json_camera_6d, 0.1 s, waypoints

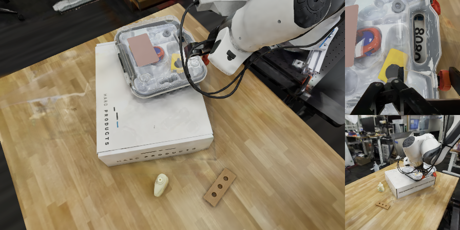R 77 -183 606, -35 -6 93, 92 -22 33, 62. Camera 650, 0 -45 -89
{"arm": {"position": [0.077, -0.183, 0.606], "rotation": [-0.190, -0.973, -0.132, 0.917, -0.224, 0.330], "gripper": 0.062}}

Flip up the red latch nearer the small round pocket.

{"arm": {"position": [0.080, -0.186, 0.605], "rotation": [-0.189, -0.972, -0.136, 0.917, -0.225, 0.330], "gripper": 0.085}}
